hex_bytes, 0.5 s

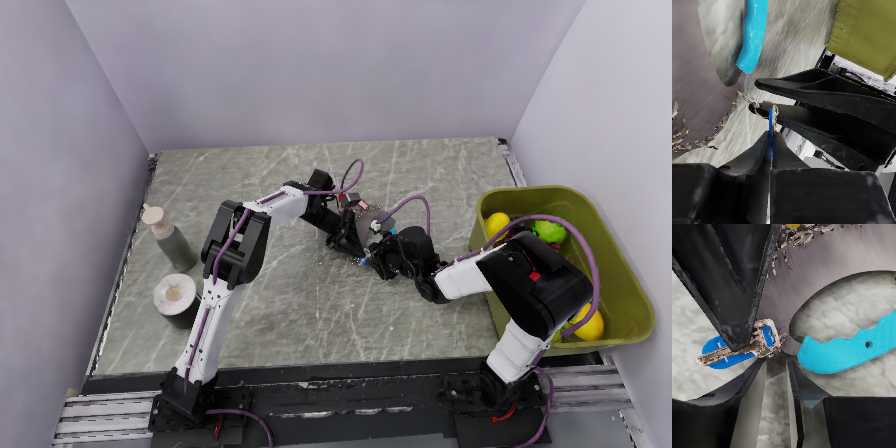R 84 851 473, -58 53 62, 73 2 68, 17. L 51 829 482, 84 47 -28, 48 -88 -3, 4. Camera 881, -1 82 57, 100 2 0

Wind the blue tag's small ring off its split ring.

7F780285C807805813FFF8067F57F0800800800FFF
